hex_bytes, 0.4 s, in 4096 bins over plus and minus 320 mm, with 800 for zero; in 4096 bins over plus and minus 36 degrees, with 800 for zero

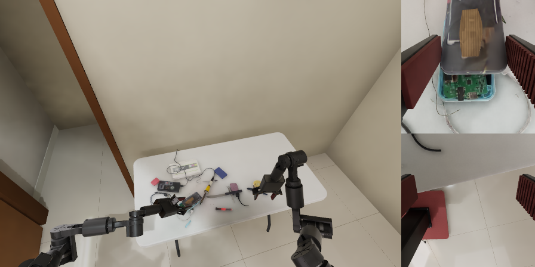R 358 1053 527, -1 100 3, 100 1 1, 86. L -71 1142 541, 59 67 45, 61 1 -80, 58. Camera 1200, 1 72 70, 100 -1 0

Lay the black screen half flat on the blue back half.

8008008008008008000007A17C87F67C17F08345EA
